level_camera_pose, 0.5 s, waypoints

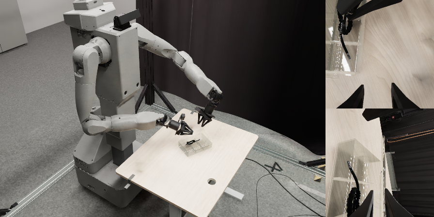R 181 1234 1534, 92 29 -26, 20 -92 -33, 15. L 253 1234 1622, -45 85 -29, -53 1 85, 34. Camera 1323, 0 56 83, 100 0 0
R545809634592529474520408467015 L563809656455585471447501585034

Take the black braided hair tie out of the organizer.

R548798629585551487535427441000 L563809656456585471447501585035
